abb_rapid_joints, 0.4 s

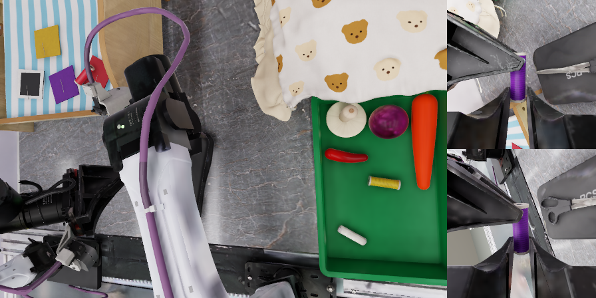R joints 22 107 97 -78 -58 -19, 244 -56 225, -31 79 -53, 52 -32 -79, 19. L joints -47 80 68 -29 25 76, 244 -20 231, 14 -80 -59, -65 37 -66, 19. Camera 301 -349 675, -1 29 -96, 1 -96 -29
T_ROB_R: MoveAbsJ [21.9,106.5,97.1,-78.1,-57.8,-19.1], vmax, fine, tool0;
T_ROB_R: g_MoveTo 18.7;
T_ROB_L: MoveAbsJ [-47.3,80.2,67.8,-29.1,25.4,76.1], vmax, fine, tool0;
T_ROB_L: g_MoveTo 18.6;

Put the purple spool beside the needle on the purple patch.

T_ROB_R: MoveAbsJ [21.9,106.5,97.1,-78.1,-57.5,-19.1], vmax, fine, tool0;
T_ROB_R: g_MoveTo 7.9;
T_ROB_L: MoveAbsJ [-47.3,80.2,67.6,-28.7,25.4,76.1], vmax, fine, tool0;
T_ROB_L: g_MoveTo 5.7;
